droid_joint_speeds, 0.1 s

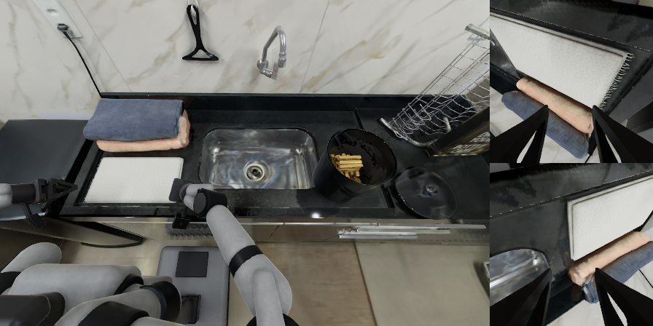R joints -97 92 -102 -135 -50 -25 -18, 339 -131 126, 43 45 -78, 0 87 50, 49. L joints 41 65 79 -133 13 -76 -75, 335 261 127, 44 -45 -78, 0 86 -51, 49. Torso joints 590. Base. Camera 100 -341 749, 48 0 -87, 1 -100 0

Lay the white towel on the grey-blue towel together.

[0.00, 0.00, 0.00, 0.00, 0.00, 0.00, 0.00, 0.44, 0.00, 0.00, 0.00, 0.00, 0.00, 0.00, 0.00, 0.45, 0.000, 0.011, 0.047, 0.00]
